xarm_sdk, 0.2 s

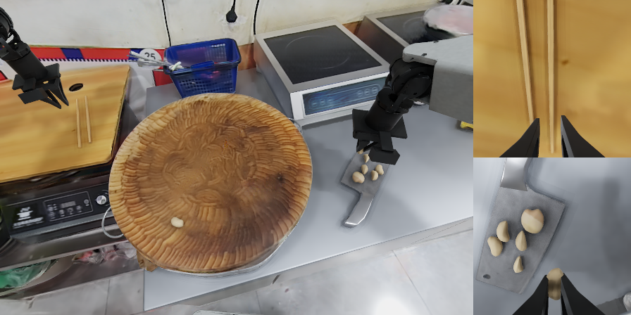R 551 -276 113, 0 1 -100, 18 98 1, 10. L 641 544 176, 0 0 -100, -50 87 0, 18. Camera 198 -15 555, 57 9 -81, 7 -100 -6
right.set_servo_cartesian([550.5, -275.7, 112.8, 179.7, 0.1, 169.6])
right.set_gripper_position(92)
left.set_servo_cartesian([640.6, 544.1, 175.6, 179.8, -0.2, -150.1])
left.set_gripper_position(166)

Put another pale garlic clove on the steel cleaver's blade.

right.set_servo_cartesian([563.6, -312.5, 93.7, 180.2, -0.1, 169.4])
right.set_gripper_position(31)
left.set_servo_cartesian([640.4, 544.4, 175.7, 179.8, -0.2, -150.1])
left.set_gripper_position(173)
